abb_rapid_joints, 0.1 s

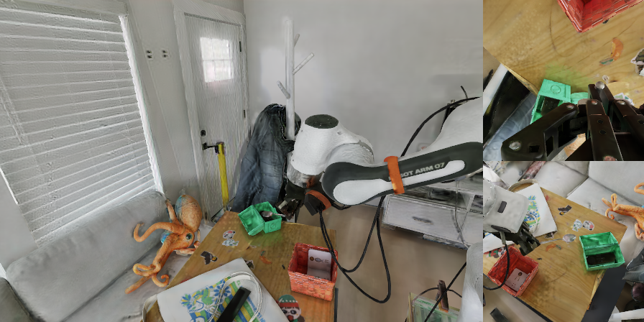R joints 1 -24 1 -136 -15 127 33, 490 -27 195, 27 -20 -94, 42 91 -7, 8. Camera 281 572 635, 49 -79 -37, -86 -51 -6
MoveAbsJ [1.1,-24.1,0.8,-136.1,-15.0,127.0,33.3], vmax, fine, tool0;
g_MoveTo 7.5;

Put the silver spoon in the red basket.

MoveAbsJ [6.4,-42.8,-5.1,-148.1,-10.1,120.1,14.7], vmax, fine, tool0;
g_MoveTo 0.1;
